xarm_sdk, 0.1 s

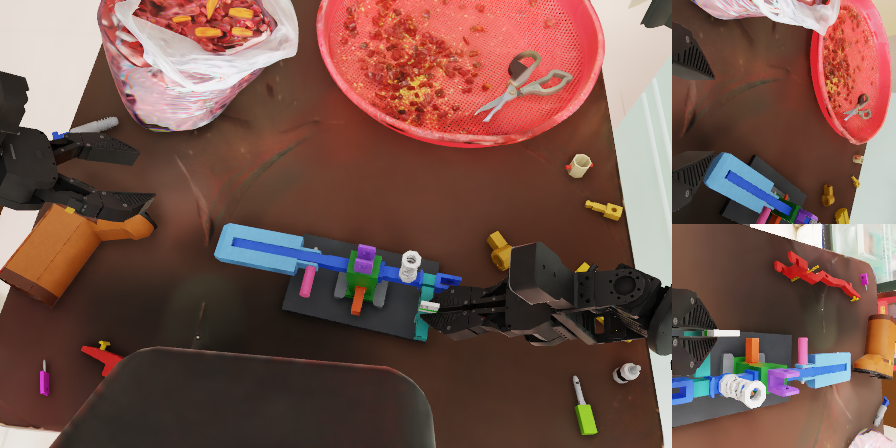R 308 -154 109, 7 70 -71, 99 -11 0, 5. L 440 250 178, 37 -64 -67, -87 -50 0, 68. Camera 73 -45 819, 45 4 -89, 9 -100 0
right.set_servo_cartesian([308.4, -154.1, 108.9, -179.8, -45.0, 83.7])
right.set_gripper_position(40)
left.set_servo_cartesian([440.3, 250.1, 178.4, -179.7, -47.9, -60.3])
left.set_gripper_position(540)

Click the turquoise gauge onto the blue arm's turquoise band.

right.set_servo_cartesian([312.0, -154.1, 111.9, -180.0, -44.9, 83.8])
right.set_gripper_position(0)
left.set_servo_cartesian([440.2, 250.0, 178.5, -179.7, -47.9, -60.3])
left.set_gripper_position(543)
